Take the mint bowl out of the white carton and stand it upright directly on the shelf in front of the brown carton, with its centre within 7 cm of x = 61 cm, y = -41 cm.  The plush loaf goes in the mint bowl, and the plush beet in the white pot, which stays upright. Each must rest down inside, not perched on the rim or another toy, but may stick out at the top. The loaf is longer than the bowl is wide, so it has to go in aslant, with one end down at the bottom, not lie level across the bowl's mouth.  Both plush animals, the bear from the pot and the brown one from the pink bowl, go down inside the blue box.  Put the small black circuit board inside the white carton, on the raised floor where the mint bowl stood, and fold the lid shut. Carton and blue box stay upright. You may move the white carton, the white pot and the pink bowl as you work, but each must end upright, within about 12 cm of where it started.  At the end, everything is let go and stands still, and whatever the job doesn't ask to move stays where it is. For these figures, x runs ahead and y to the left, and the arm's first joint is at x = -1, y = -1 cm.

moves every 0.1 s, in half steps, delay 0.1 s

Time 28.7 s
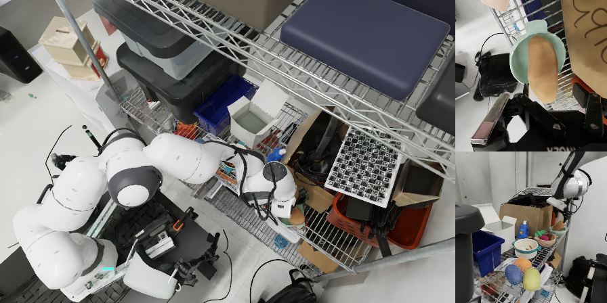C563 R562785328532594491583476550073e438669326

R358432605495480519500
R367440608495478519500
R381446610495480517500
R405456608497480517500
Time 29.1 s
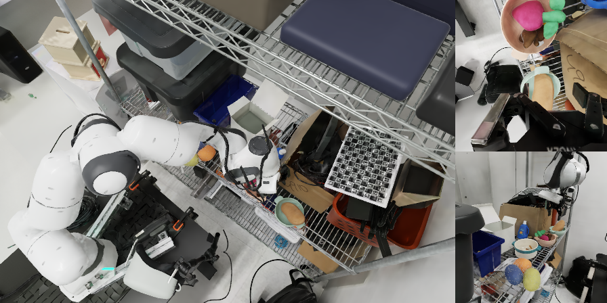C563 R542775349523597495578484561073e425657329

R426464607496482515500
R446474610496482513500
R465482615496484511500
R479486623496484511500
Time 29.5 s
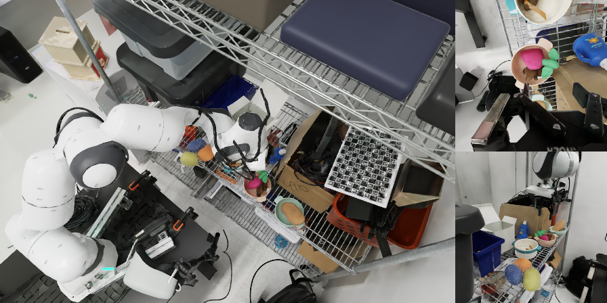C563 R529770368515599498572490569073e419653332

R489490625496484511500
R498498628495484509500
R502504631495484507500
R504510631495484507500
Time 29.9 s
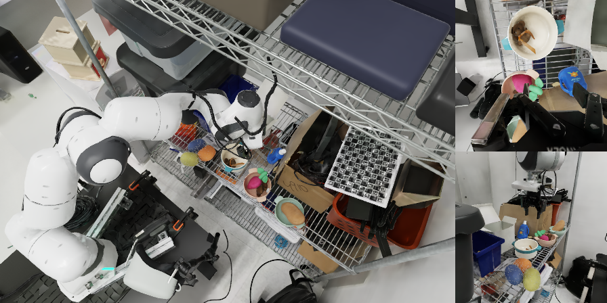C563 R522767389508600501565494576073e419657335

R506510629497486507500
R511512612497488507500
R517510595497490507500
R520512566498494502500
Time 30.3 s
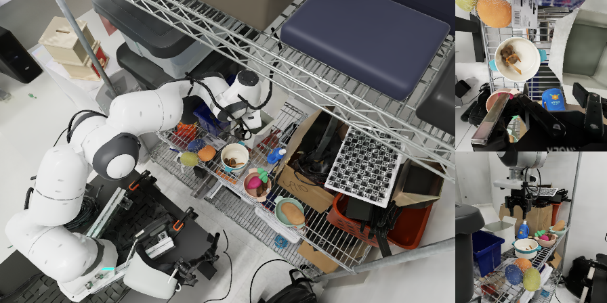C563 R518767406503600502559497581073e422664340

R523510545
R522510525
R520508513
R517506507
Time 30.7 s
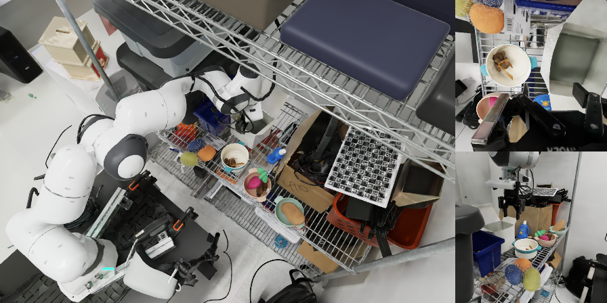C563 R519768414501600502555498583073e424671342

R515506504
R513506504
R512506502
R510506502
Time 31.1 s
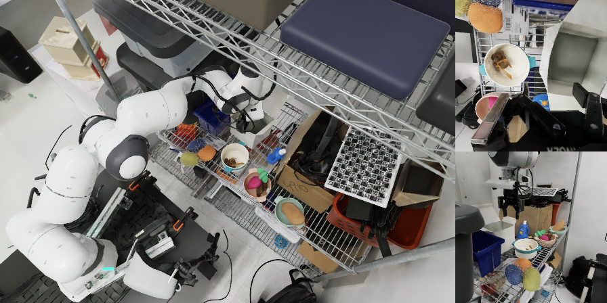C563 R519768415501600502556498583073e425673343

R508506501
R506504501
hold
hold
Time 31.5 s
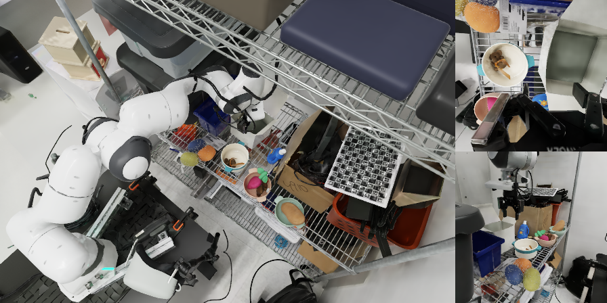C563 R521769415501600502557498582073e426675343

R499496496
R499496496
R497498496
R497498496
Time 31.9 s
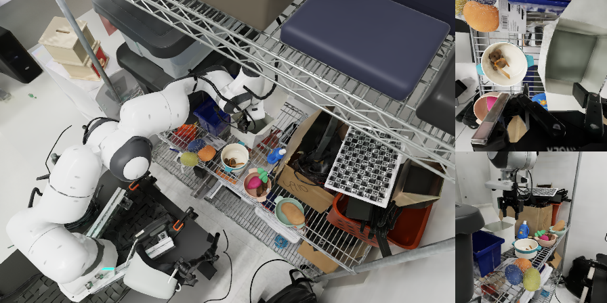C563 R521769415502600501557498582073e426675343

R497498496
R498498498
R498498498
R498498498
R498498498
R498498498
R498498498
R496498499
R498498498
R498498498
R502516502500498502460
R507534507500498502460
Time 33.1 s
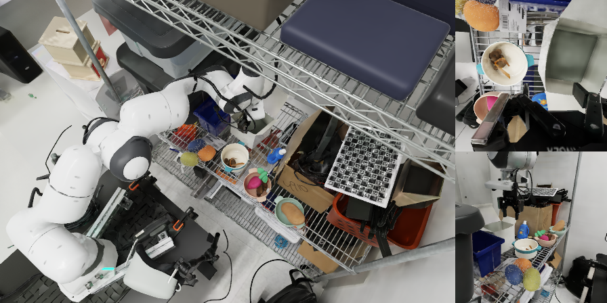C563 R521769415502600501556498582071e426675343

R507554507500498502461
R511570506500496500472
R513578508500496498482
R518578513501494496492
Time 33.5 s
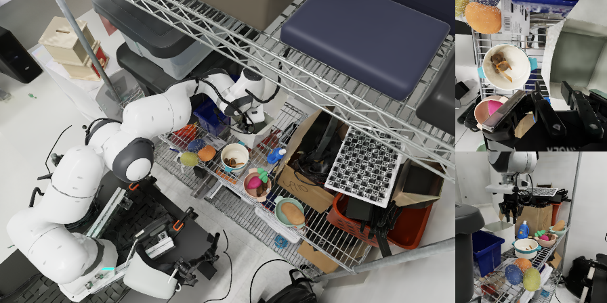C563 R519773414499600501557500582038e427677343

R518564513503494493500
R514548510503494493500
R516530510503494493500
R516518510503496493500
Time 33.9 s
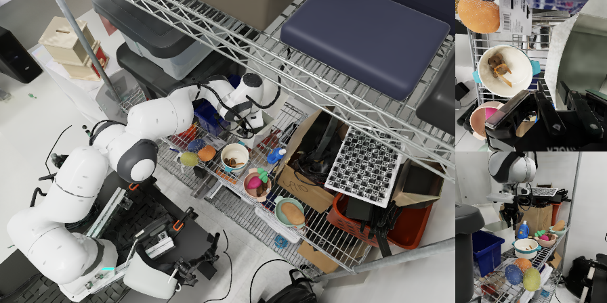C563 R519782414498600499556502583030e428681344

R516514510505496493500
R516512510505496493500
R513514508503496493500
R513514508503496495500
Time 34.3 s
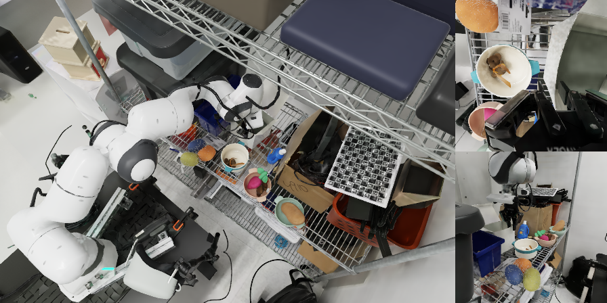C563 R519783414499600500556501583030e428681344

R509512507503496495500
R507510505
R505508503
R501502504
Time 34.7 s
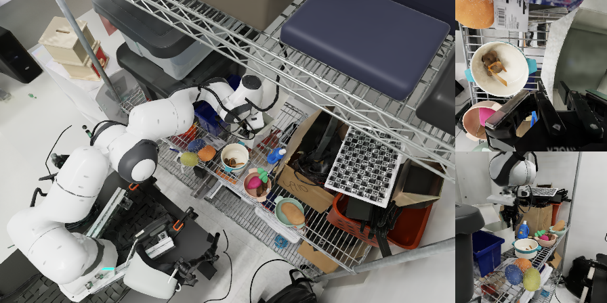C563 R521784414501600501555499584030e428682344

hold
R498498502
hold
hold
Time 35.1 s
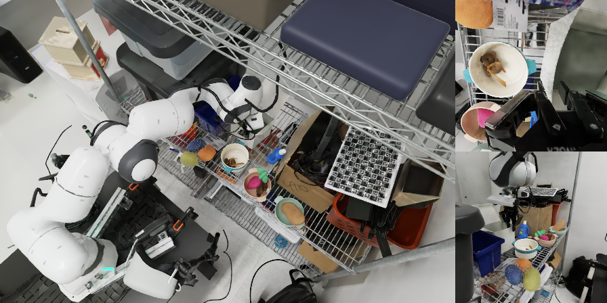C563 R520784415501600501555498584030e428682344

hold
hold
hold
hold
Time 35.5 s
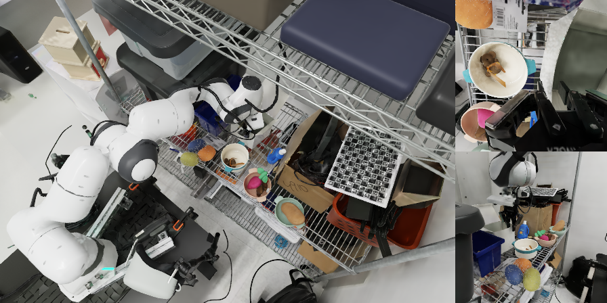C563 R521784415501600502555498584030e428682344

hold
hold
R498500500498500500470
R498498500498500500470
R498498498498500500473
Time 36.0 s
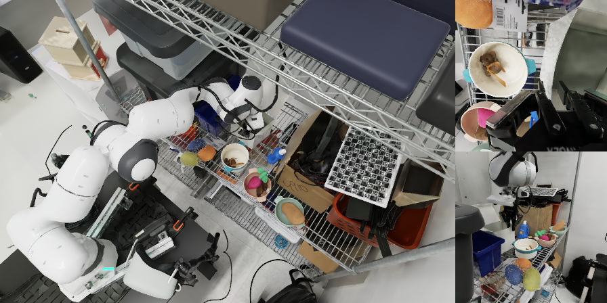C563 R521784415502600501555498584022e428682344

R500498498498500502483
R499500494498510502494
R500500490500520502500
R499500482500540502500
